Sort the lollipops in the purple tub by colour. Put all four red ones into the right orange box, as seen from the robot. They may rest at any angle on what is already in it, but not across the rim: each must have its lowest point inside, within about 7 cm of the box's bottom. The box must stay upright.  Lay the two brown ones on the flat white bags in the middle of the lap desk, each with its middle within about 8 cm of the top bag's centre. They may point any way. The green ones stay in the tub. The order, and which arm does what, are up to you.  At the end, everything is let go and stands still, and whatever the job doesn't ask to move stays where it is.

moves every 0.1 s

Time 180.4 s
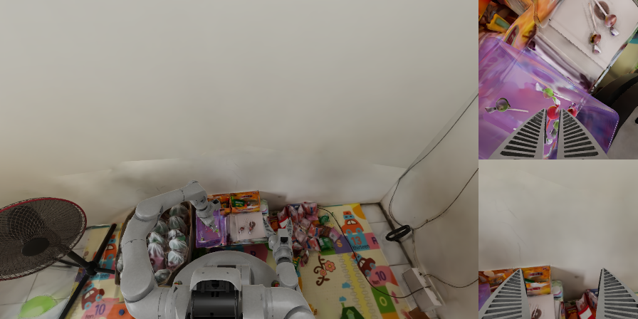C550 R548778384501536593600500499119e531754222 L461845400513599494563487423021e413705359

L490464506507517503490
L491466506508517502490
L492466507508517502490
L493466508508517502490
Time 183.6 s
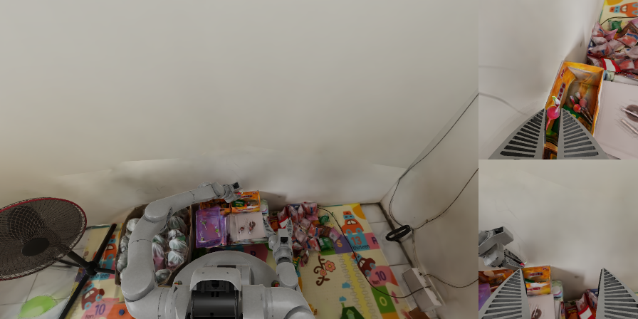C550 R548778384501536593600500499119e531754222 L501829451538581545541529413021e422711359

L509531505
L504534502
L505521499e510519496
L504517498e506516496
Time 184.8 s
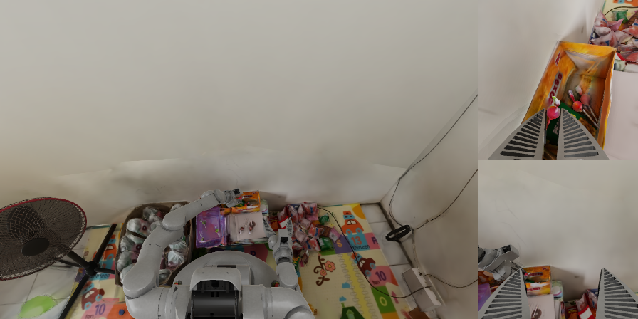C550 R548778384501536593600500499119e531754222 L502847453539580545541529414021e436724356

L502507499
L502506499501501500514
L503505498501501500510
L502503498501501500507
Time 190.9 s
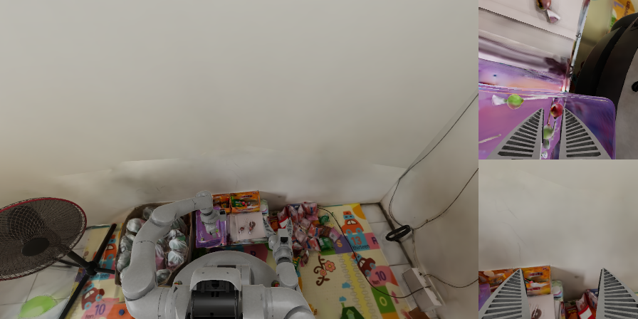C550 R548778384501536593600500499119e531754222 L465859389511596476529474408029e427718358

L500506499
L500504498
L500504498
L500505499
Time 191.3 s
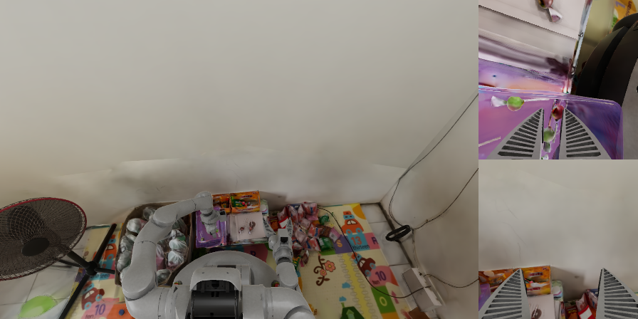C550 R548778384501536593600500499119e531754222 L465861389511596476529474408029e428719358

L500504498
L500500500
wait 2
L499499500
L499498500
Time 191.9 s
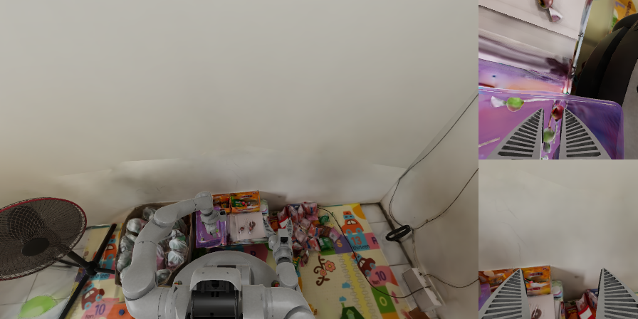C550 R548778384501536593600500499119e531754222 L465861389511596476529473408029e428719358

L499498499
hold
hold
L498499503
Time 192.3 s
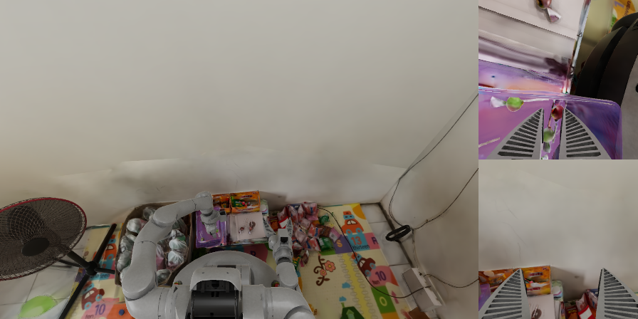C550 R548778384501536593600500499119e531754222 L465860389511596476529474408029e428719358

L497499506
L498499509
L498500509
L500495504
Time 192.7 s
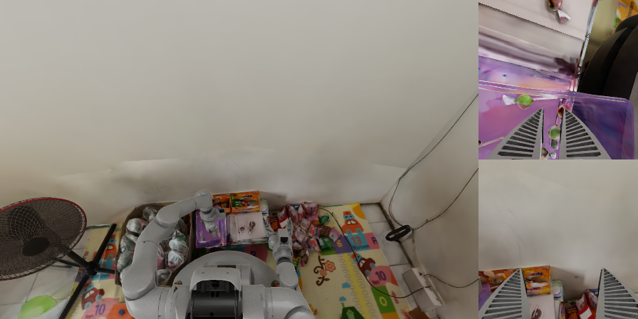C550 R548778384501536593600500499119e531754222 L464860392511596476529474408029e430719358

L501490499
L501485496
L500482495
L499488497
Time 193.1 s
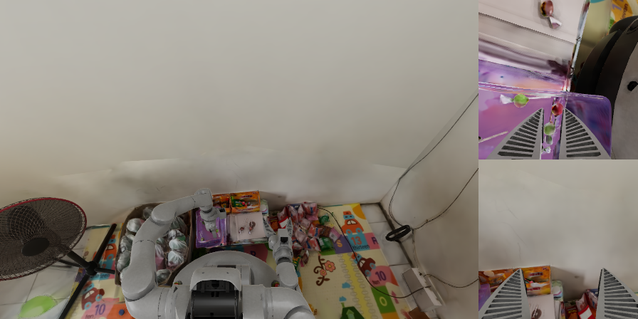C550 R548778384501536593600500499119e531754222 L465855391511596476528474408029e427715359

L498495500
hold
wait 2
L500501498
L500503497
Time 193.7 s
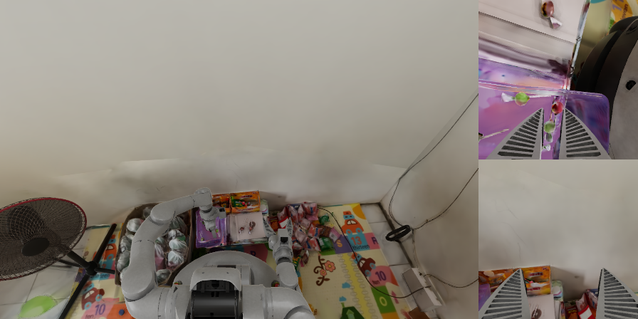C550 R548778384501536593600500499119e531754222 L464855391511596476528474408029e426715359

L501504496
L501505495499499500500
L501506495
L501506495
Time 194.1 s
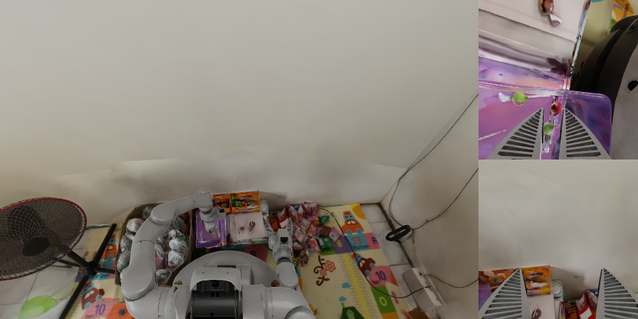C550 R548778384501536593600500499119e531754222 L464856390511596476529474408029e426716359

L502506495499500500500
L502506495
L502505495
L501505497
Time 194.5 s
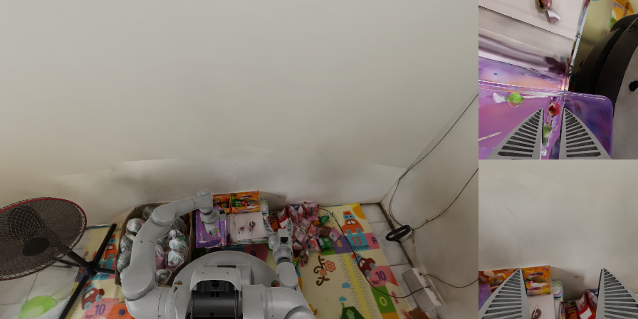C550 R548778384501536593600500499119e531754222 L465858389511596475530473408029e427717358

L501506499
L501507499
L501505499
L501505499
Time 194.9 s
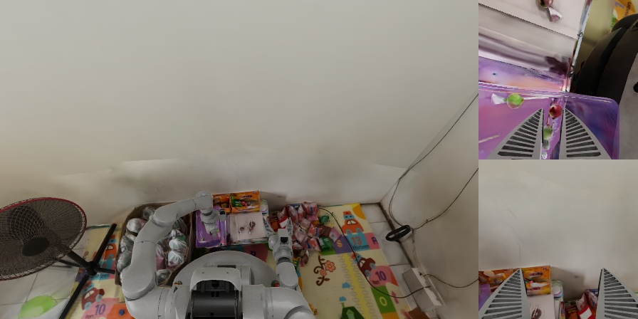C550 R548778384501536593600500499119e531754222 L465860389511596475530473408029e428718358

L501506499
L501505498
L501505498
L500506498
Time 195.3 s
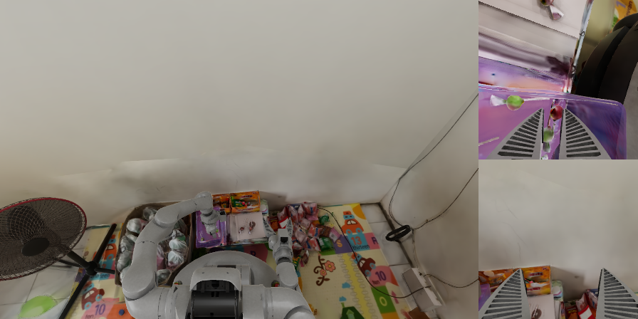C550 R548778384501536593600500499119e531754222 L465861389511596475530473408029e429720358

L500505498
L500503499e506504499
hold
L503500500
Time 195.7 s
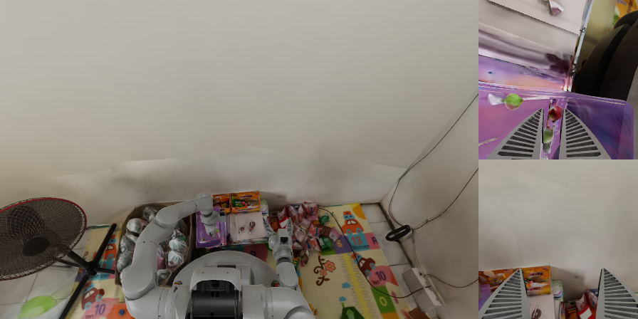C550 R548778384501536593600500499119e531754222 L464863388511596475530473408029e430720358

L502500501
hold
hold
hold
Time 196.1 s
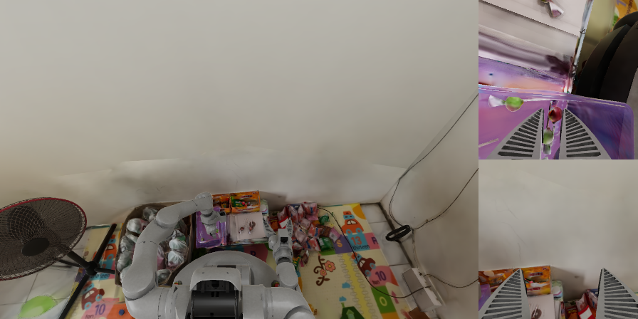C550 R548778384501536593600500499119e531754222 L465863388511596475529473408029e430720358

L500500499499500500480
L500500499499500500480
L501500500500500500489
L500500499500500500490
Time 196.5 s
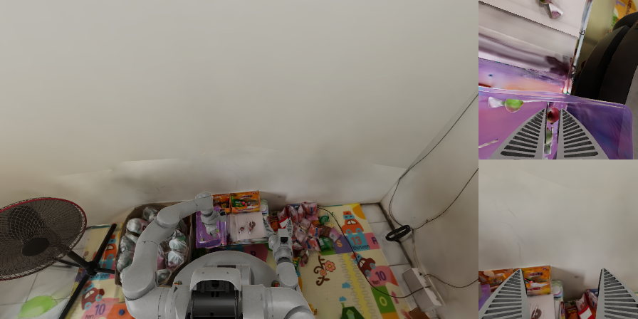C550 R548778384501536593600500499119e531754222 L465862388511596475529472408020e431720358

L499500499500500501490
L498489503
L496478507
L493462513503499500490
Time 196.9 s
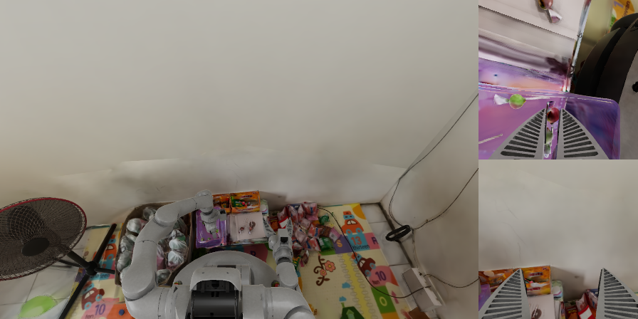C550 R548778384501536593600500499119e531754222 L465857390511596475529473408020e428716358

L490452517506499500490
L485446524512499501490
L482445527516499502490
L480449525517498502490
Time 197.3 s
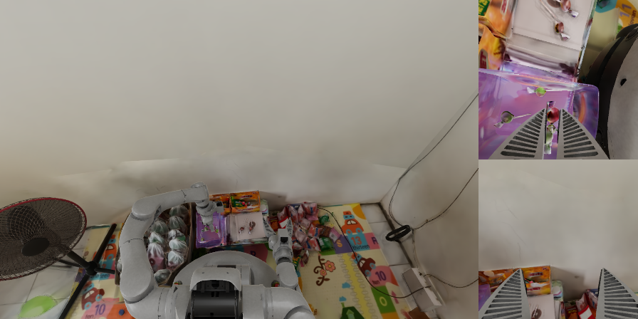C550 R548778384501536593600500499119e531754222 L461837399510599492530490405020e411702358

L481453523516498502490e453480485
L486473512509499501490
L491492502
L496500500
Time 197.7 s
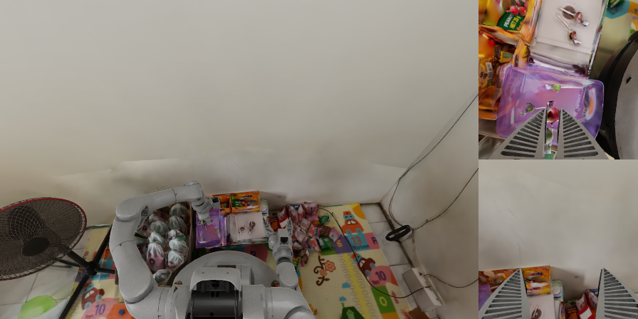C550 R548778384501536593600500499119e531754222 L457828403510599503531500405020e400698355

L498500500
L498500500
L498500500
hold
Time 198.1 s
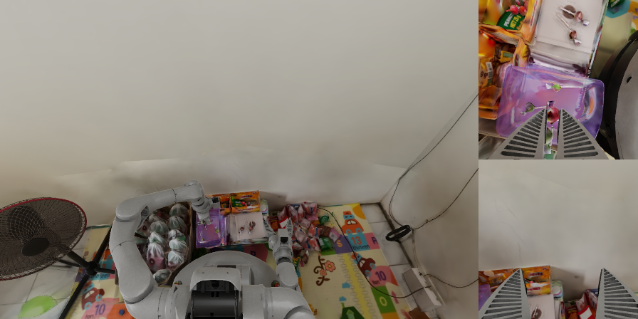C550 R548778384501536593600500499119e531754222 L457828403509600503531500405020e401698355

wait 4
L507511492494496501490
L514521483488492502490
L515517484490494501490
L513520486493495500490
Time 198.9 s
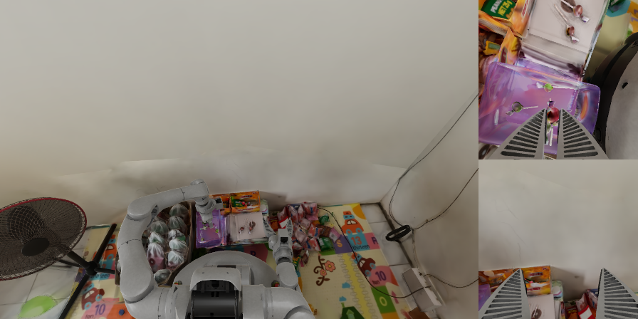C550 R548778384501536593600500499119e531754222 L460834399507600494539492408020e410702358

L512527484492494500490
L510524485493496500490e528508505
L508526489496499500490e523509503
L509526500
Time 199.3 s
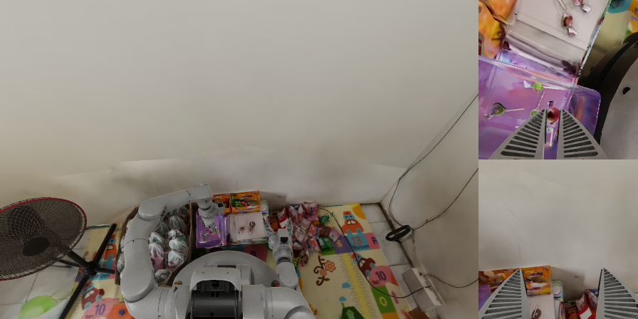C550 R548778384501536593600500499119e531754222 L462844395506599487543485411020e417707360

L506521497499500499490
L504521495
L504521497
L504522495
